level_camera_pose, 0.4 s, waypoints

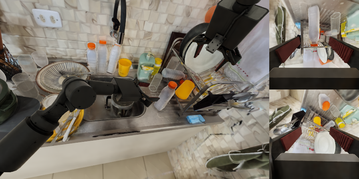R 331 214 390, 37 87 33, -67 0 74, 84. L 180 415 379, 84 38 40, -43 0 90, 84. Camera 721, 15 73 67, 98 -21 0
R583554347537587533433500574084 L545604345584538540457500590084

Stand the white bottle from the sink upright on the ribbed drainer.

done
